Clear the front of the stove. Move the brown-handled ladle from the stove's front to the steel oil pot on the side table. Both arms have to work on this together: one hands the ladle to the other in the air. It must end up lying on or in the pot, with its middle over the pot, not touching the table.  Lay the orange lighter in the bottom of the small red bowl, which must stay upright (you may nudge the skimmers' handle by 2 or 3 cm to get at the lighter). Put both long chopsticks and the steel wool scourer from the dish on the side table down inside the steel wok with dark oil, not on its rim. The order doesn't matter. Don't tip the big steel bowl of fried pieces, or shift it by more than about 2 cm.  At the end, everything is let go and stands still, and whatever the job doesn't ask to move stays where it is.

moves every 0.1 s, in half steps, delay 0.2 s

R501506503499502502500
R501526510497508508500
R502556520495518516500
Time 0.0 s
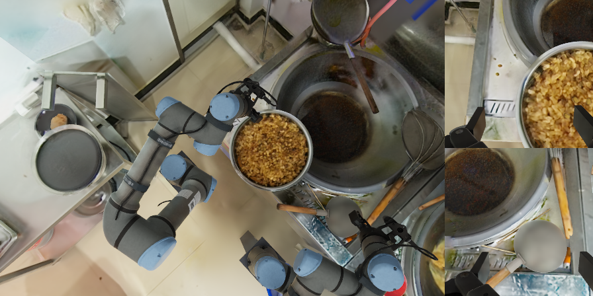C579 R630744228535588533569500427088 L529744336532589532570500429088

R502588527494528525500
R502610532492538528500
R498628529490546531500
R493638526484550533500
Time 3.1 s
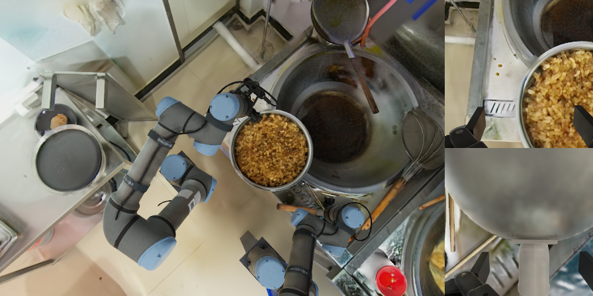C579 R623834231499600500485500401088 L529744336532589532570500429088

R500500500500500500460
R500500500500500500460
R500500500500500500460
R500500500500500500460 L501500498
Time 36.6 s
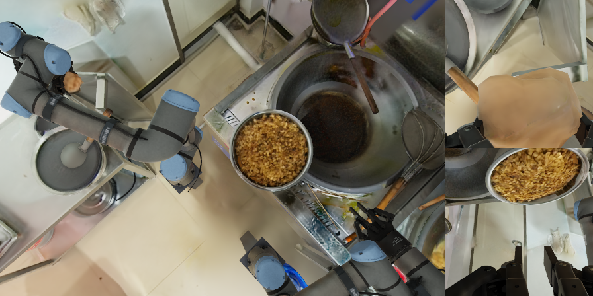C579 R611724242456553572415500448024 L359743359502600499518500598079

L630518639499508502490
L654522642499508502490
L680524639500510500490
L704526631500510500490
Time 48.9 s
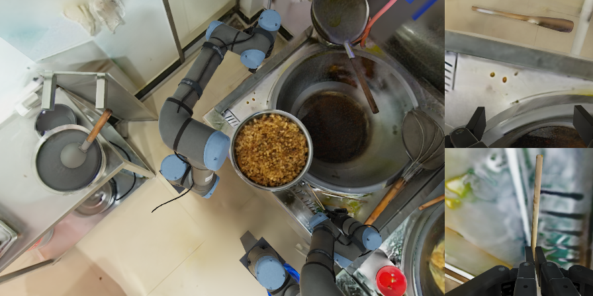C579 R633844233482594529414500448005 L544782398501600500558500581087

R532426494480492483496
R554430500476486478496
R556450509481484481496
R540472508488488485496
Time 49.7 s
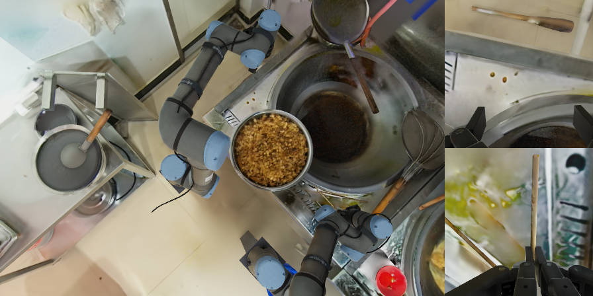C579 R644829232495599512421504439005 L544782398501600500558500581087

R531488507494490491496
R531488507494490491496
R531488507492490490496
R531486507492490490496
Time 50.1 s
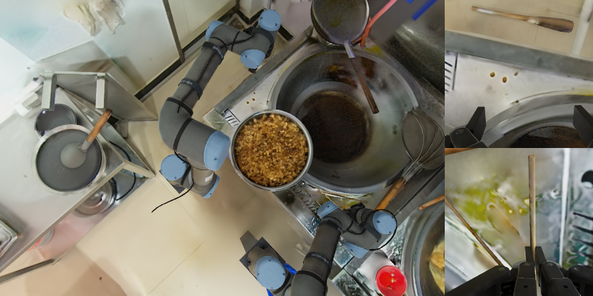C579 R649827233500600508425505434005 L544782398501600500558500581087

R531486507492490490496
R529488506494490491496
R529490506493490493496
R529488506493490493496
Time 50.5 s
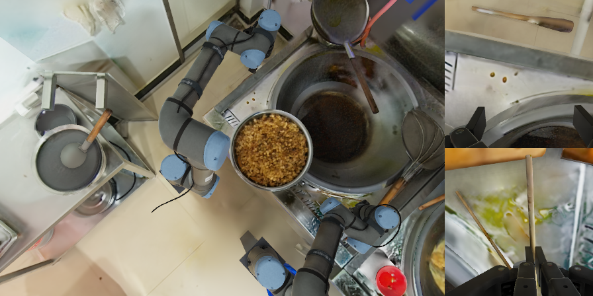C579 R655825235506600503430507429005 L544782398501600500558500581087

R531488507494490491496
R529488506494490491496
R531488507494490491496
R531488507492490490496
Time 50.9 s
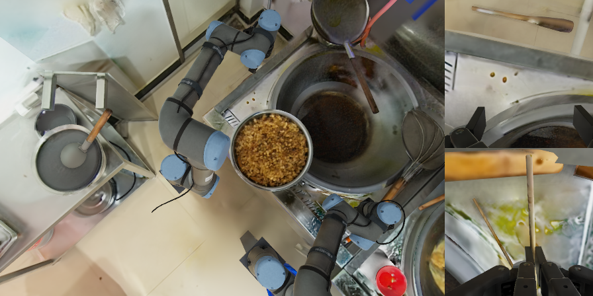C579 R660822236511599500434507425005 L544782398501600500558500581087

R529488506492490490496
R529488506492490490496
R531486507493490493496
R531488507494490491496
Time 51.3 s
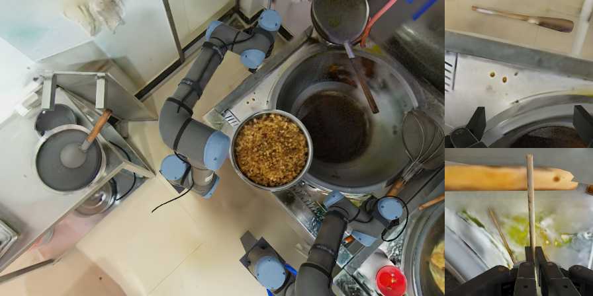C579 R665820237517598496440507421005 L544782398501600500558500581087

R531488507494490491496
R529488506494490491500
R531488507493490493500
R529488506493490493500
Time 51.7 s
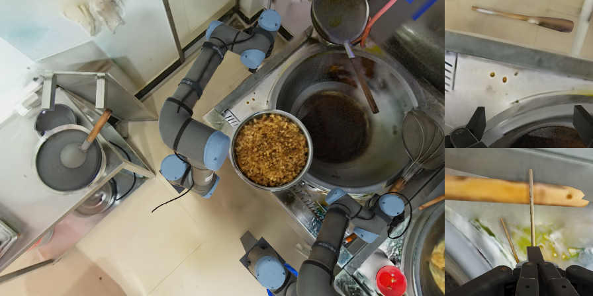C579 R671818238523597493445507417001 L544782398501600500558500581087

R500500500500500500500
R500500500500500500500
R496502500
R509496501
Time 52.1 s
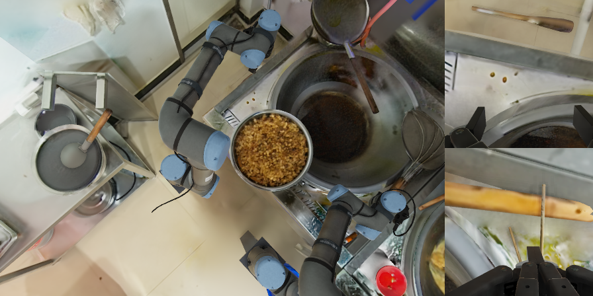C579 R674816239526596491448506415001 L544782398501600500558500581087

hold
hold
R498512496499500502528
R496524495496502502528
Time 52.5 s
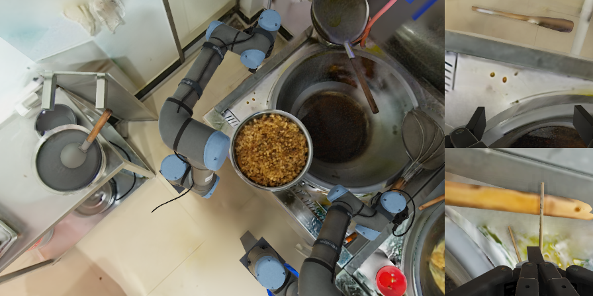C579 R674816239526596491449506414001 L544782398501600500558500581087

R494534491495502504526
R494534491493502503513
R494532491495500504500
R494530491496502502500
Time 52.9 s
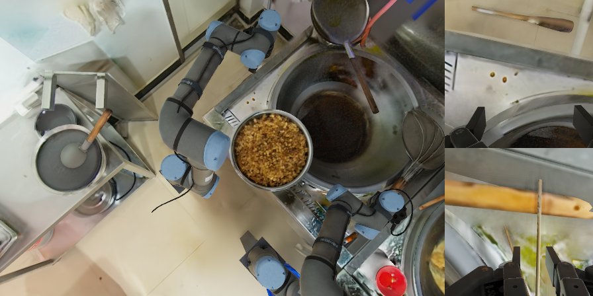C579 R674820238524596489448504415028 L544782398501600500558500581087

R494528491496502502500
R494522494
R498520496
R498520499
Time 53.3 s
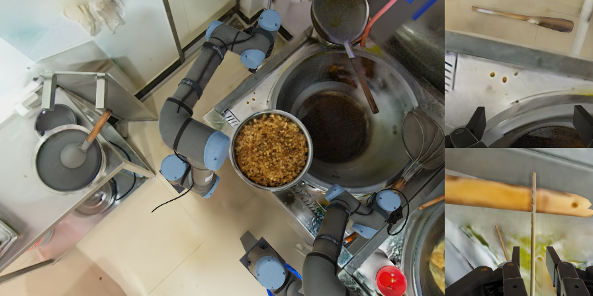C579 R673825236523596487447501415029 L544782398501600500558500581087

R499522497
R501520498
R499518497
R499516497
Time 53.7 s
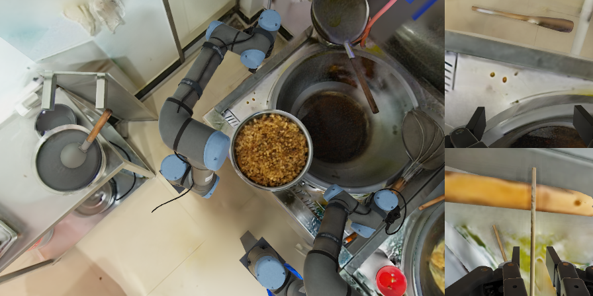C579 R672828236523596486447500415029 L544782398501600500558500581087

R499514497
R500514500
R498512499
R499512497
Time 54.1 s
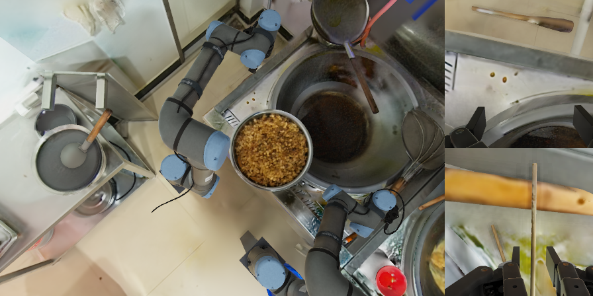C579 R672831236523596486447500415029 L544782398501600500558500581087

R499510497
R501510498
R499508497
R499508497
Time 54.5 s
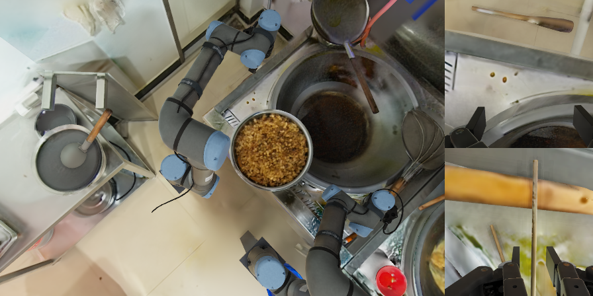C579 R672832236523596486447500415029 L544782398501600500558500581087

R499508497
R501508498
R501508498
R501508498
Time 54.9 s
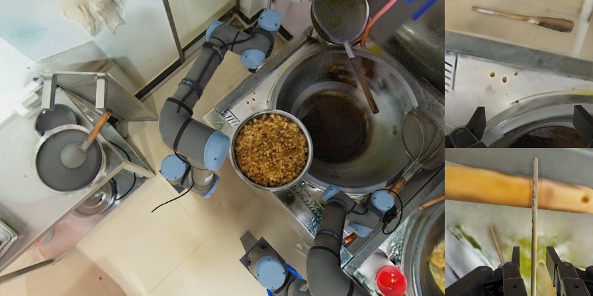C579 R672834236523596486447500415029 L544782398501600500558500581087

R501508498
R500508496
R500506496
R499506497
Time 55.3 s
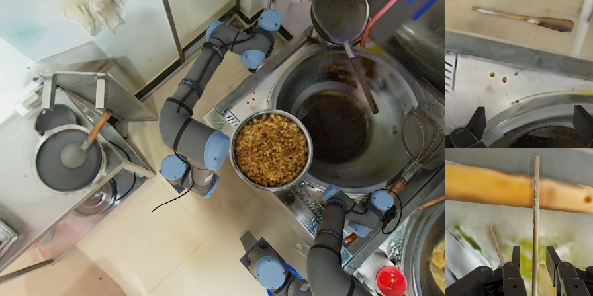C579 R673835236523596486447500415029 L544782398501600500558500581087

R501506498
R501506498
R501504498
hold
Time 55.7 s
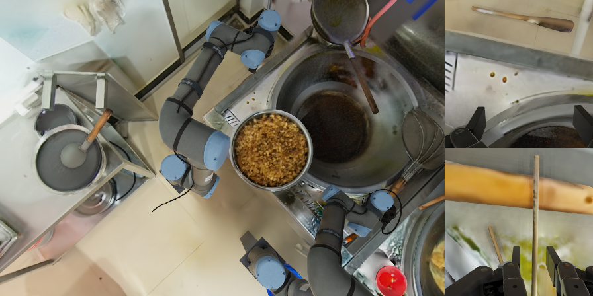C579 R673835236523596486447500415029 L544782398501600500558500581087

hold
hold
R499502497499500502484
R498502496499500502484
R498500496500500500474
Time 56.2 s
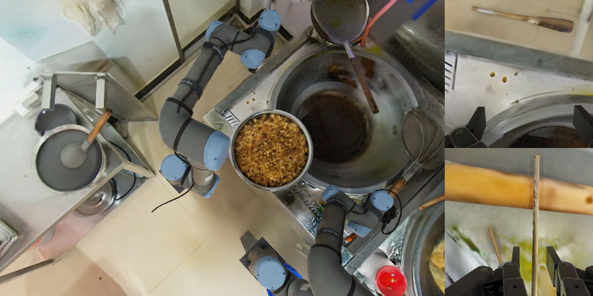C579 R673836236523596486447500415028 L544782398501600500558500581087

R500498500500500500488
R500498500500500500489
R501498503500500500495
R509484496499500497495
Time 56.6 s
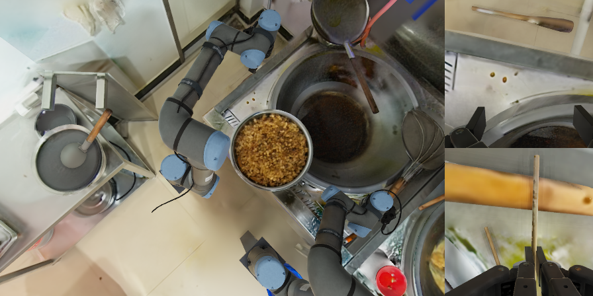C579 R673836235522596486447499415005 L544782398501600500558500581087

R518470490
R536448487491494485496
R549436493485488474496
R556432501481484467496
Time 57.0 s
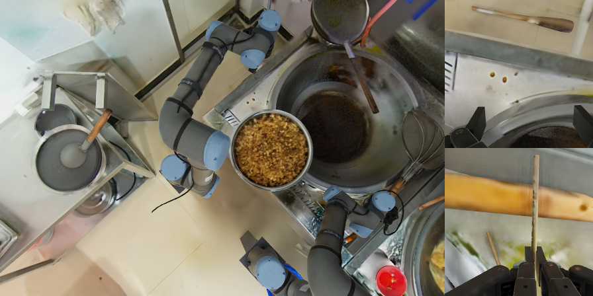C579 R675833234524596485447500415005 L544782398501600500558500581087

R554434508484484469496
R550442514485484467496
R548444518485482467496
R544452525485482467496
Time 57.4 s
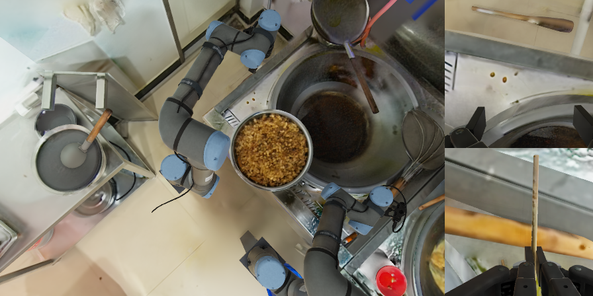C579 R684822234543588478455499411005 L544782398501600500558500581087

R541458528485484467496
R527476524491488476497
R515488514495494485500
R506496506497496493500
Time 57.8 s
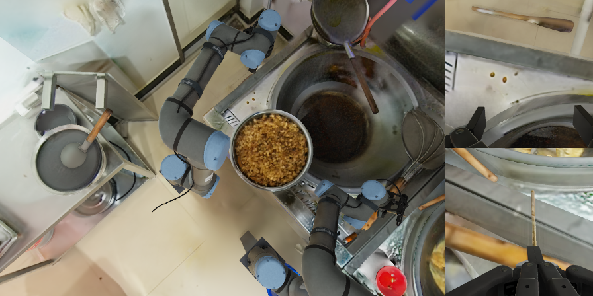C579 R692813238562574476465500406001 L544782398501600500558500581087

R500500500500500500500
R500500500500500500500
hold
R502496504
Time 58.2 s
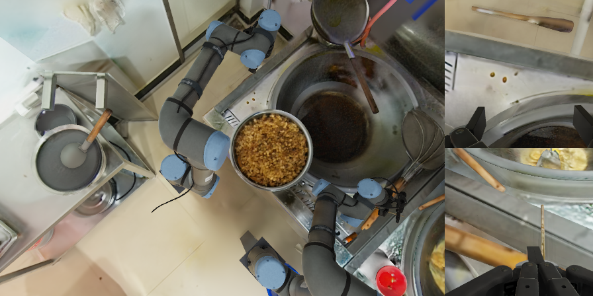C579 R693812239566571477467500406001 L544782398501600500558500581087

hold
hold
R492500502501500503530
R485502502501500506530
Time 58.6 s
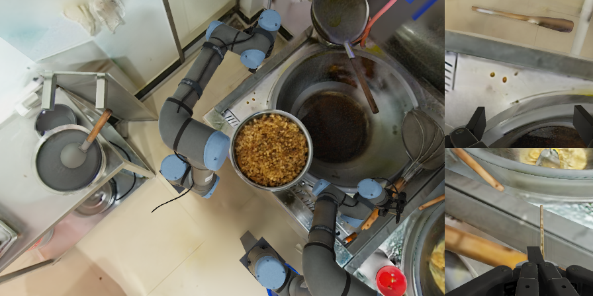C579 R694812239566571476467500406001 L544782398501600500558500581087

R479504503503500507528
R480504502503500507515
R481504500503500507500
R484502499501500506500
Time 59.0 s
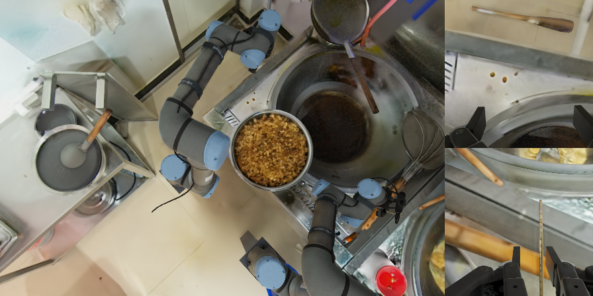C579 R691812239564573477466500406029 L544782398501600500558500581087

R486502500501500506500
R487502502
R488502500502500504500
R488502500
